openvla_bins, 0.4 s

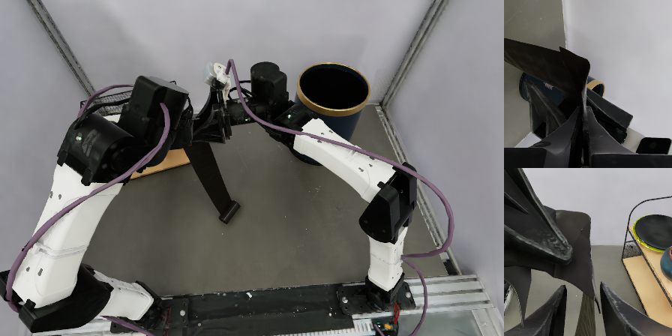R -134 -85 627, -99 16 -6, -17 -80 58, 32. L -138 -100 573, -12 -36 92, -7 -93 -37, 2. Camera 858, 0 -55 -84

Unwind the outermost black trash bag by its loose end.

128 128 128 127 129 128 52 128 128 128 127 128 129 0
